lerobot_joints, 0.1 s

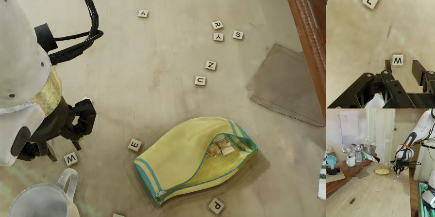R joints -20 0 -12 -158 0 158 29, 332 -210 44, 0 -1 -100, 88 47 0, 38. Camera 503 -414 564, -2 47 -88, 100 1 -2
{"j1.pos": -19.9, "j2.pos": -0.2, "j3.pos": -12.4, "j4.pos": -157.6, "j5.pos": -0.1, "j6.pos": 158.0, "j7.pos": 29.3, "grip.pos": 43}

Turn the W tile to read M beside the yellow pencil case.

{"j1.pos": -19.5, "j2.pos": 2.5, "j3.pos": -12.2, "j4.pos": -158.2, "j5.pos": 1.8, "j6.pos": 161.0, "j7.pos": 27.4, "grip.pos": 43}
